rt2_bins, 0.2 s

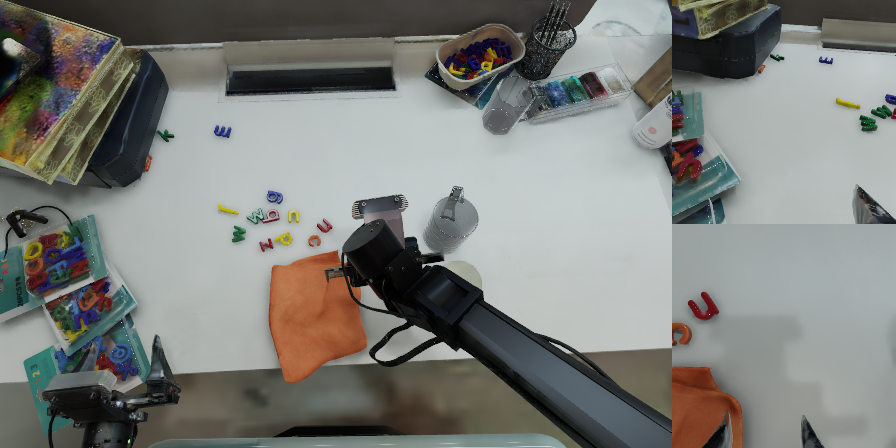R 368 -67 106, 58 6 -81, 10 -100 -1, 33. L 241 306 117, 98 3 -20, 3 -100 3, 88. Camera 158 11 755, 37 -3 -93, -6 -100 0

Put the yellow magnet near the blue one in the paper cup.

0 138 146 123 129 127 123 162 128 128 128 128 128 128 0
